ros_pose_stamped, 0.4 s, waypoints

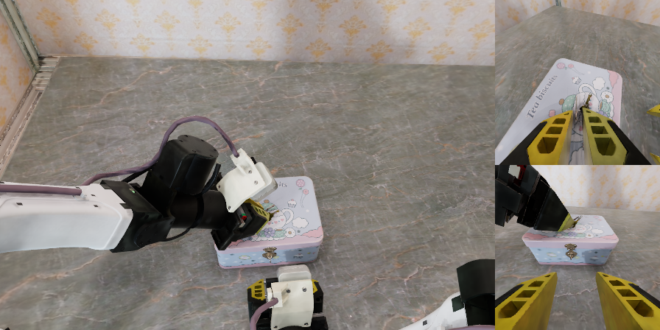R 175 -39 62, 94 14 -31, 16 -99 2, 49. L 284 0 88, 37 -71 -60, -88 -47 0, 10. Camera -98 -19 697, 62 6 -78, 7 -100 -2
right_pose: {position: {x: 0.1749, y: -0.0392, z: 0.0617}, orientation: {x: -0.807, y: -0.072, z: -0.586, w: 0.038}}
right_gripper: {position: 0.0493}
left_pose: {position: {x: 0.2844, y: 0.0000, z: 0.0881}, orientation: {x: 0.767, y: -0.461, z: 0.382, w: 0.232}}
left_gripper: {position: 0.0105}

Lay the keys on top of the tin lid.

right_pose: {position: {x: 0.1735, y: -0.0314, z: 0.0615}, orientation: {x: -0.811, y: -0.075, z: -0.579, w: 0.048}}
right_gripper: {position: 0.0501}
left_pose: {position: {x: 0.2891, y: -0.0023, z: 0.0971}, orientation: {x: 0.767, y: -0.459, z: 0.386, w: 0.228}}
left_gripper: {position: 0.0162}
